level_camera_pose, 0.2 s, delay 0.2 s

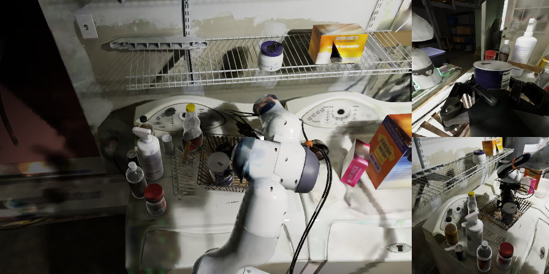R 49 985 696, -81 24 -54, -55 2 84, 85. Camera 1102, 0 76 66, 100 -1 0
R512746424419524446445502584085

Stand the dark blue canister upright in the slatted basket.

R513750427419524447446501584045
